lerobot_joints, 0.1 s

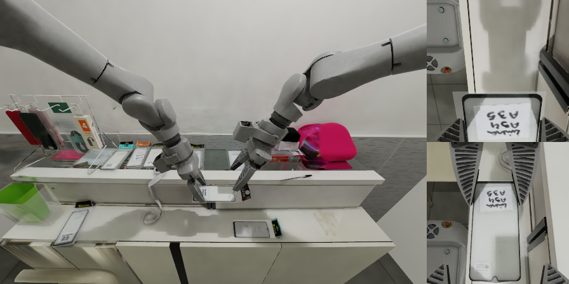R joints 85 -45 -141 -117 74 -28 38, 457 -56 129, 0 42 -91, 100 0 0, 89. L joints -85 27 155 -114 97 -15 27, 455 64 55, 0 -35 -94, 100 0 0, 70. Base. Camera 60 21 541, 84 0 -55, 1 -100 1
{"right_j1.pos": 84.6, "right_j2.pos": -44.5, "right_j3.pos": -140.6, "right_j4.pos": -116.7, "right_j5.pos": 74.0, "right_j6.pos": -27.9, "right_j7.pos": 37.6, "right_grip.pos": 74, "left_j1.pos": -84.8, "left_j2.pos": 27.1, "left_j3.pos": 154.7, "left_j4.pos": -114.2, "left_j5.pos": 96.8, "left_j6.pos": -14.5, "left_j7.pos": 27.4, "left_grip.pos": 58, "forward.pos": 0.0, "left.pos": 0.0, "turn_left.pos": 0.0}

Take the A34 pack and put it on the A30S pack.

{"right_j1.pos": 77.8, "right_j2.pos": -40.8, "right_j3.pos": -139.4, "right_j4.pos": -115.2, "right_j5.pos": 74.7, "right_j6.pos": -26.3, "right_j7.pos": 30.9, "right_grip.pos": 74, "left_j1.pos": -84.9, "left_j2.pos": 27.0, "left_j3.pos": 154.7, "left_j4.pos": -114.2, "left_j5.pos": 96.8, "left_j6.pos": -14.5, "left_j7.pos": 27.4, "left_grip.pos": 56, "forward.pos": 0.0, "left.pos": 0.0, "turn_left.pos": 0.0}
